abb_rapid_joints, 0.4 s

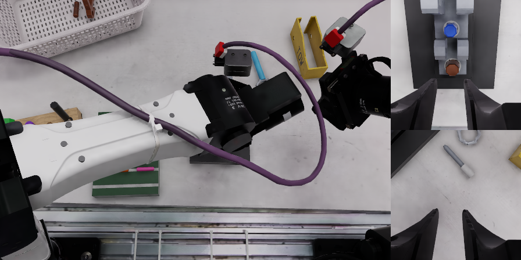R joints 11 61 48 -37 -24 -25, 257 -200 151, 51 49 -71, 70 -71 1, 26. L joints -63 107 86 -52 -28 -58, 225 -28 96, 53 -1 -85, -3 -100 -1, 31. Camera -3 17 690, 36 1 -93, 1 -100 -1
T_ROB_R: MoveAbsJ [10.8,60.7,48.5,-37.5,-23.6,-24.6], vmax, fine, tool0;
T_ROB_R: g_MoveTo 25.9;
T_ROB_L: MoveAbsJ [-63.1,107.3,85.7,-52.4,-27.7,-57.9], vmax, fine, tool0;
T_ROB_L: g_MoveTo 30.8;

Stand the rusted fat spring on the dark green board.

T_ROB_R: g_MoveTo 25.5;
T_ROB_L: MoveAbsJ [-62.7,108.3,81.6,-46.5,-27.6,-57.3], vmax, fine, tool0;
T_ROB_L: g_MoveTo 29.9;
